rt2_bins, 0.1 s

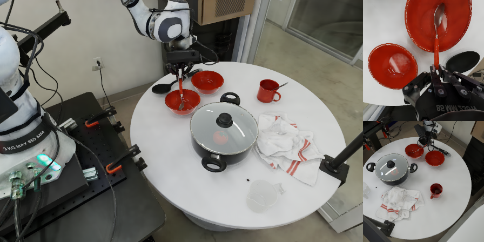R 581 211 80, -4 -5 -100, -87 50 1, 15. Camera 141 -474 690, 36 56 -75, 82 -56 -3

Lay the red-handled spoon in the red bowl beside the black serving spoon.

0 128 128 128 128 128 128 139
